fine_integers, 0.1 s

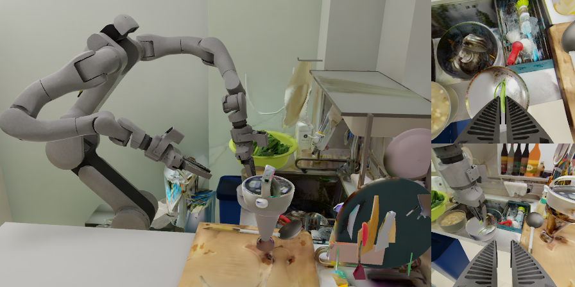R 357 -205 210, 82 22 -53, 26 -97 0, 29. L 528 -57 112, 24 -4 -97, -18 -98 0, 9. Camera 519 -1485 796, -10 93 -34, 99 10 0
35670,-20491,20986,-26204,-3511,-14515,2859,52827,-5680,11218,30821,-2857,3871,902

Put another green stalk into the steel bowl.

35669,-20478,20984,-26205,-3514,-14503,3012,52553,-6084,8326,30834,-2855,3804,480
